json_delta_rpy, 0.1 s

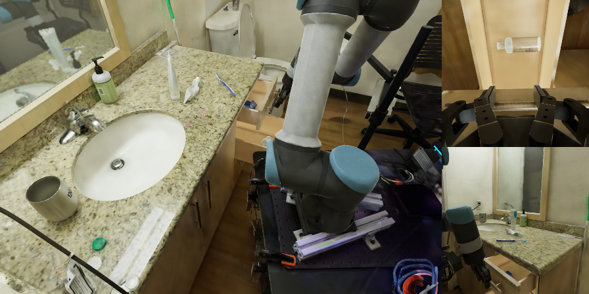R 578 35 -84, 10 24 -97, -92 39 0, 53. Camera -353 322 618, 67 -1 -74, -1 -100 0

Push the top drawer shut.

{"arm": {"position": {"x": 2.2, "y": 5.1, "z": -0.3}, "rotation": {"roll": 0.9, "pitch": -0.3, "yaw": 0.0}}}
